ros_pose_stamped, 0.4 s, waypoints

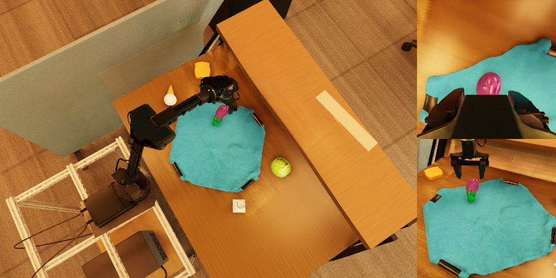R 371 70 61, -1 1 -100, 40 -92 -1, 55. Camera 126 -223 986, 15 23 -96, 84 -54 0
pose: {position: {x: 0.3715, y: 0.0702, z: 0.0614}, orientation: {x: -0.979, y: -0.204, z: 0.006, w: 0.005}}
gripper: {position: 0.0549}

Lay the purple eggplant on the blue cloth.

pose: {position: {x: 0.3738, y: 0.0692, z: 0.0213}, orientation: {x: -0.979, y: -0.204, z: 0.007, w: 0.005}}
gripper: {position: 0.0558}
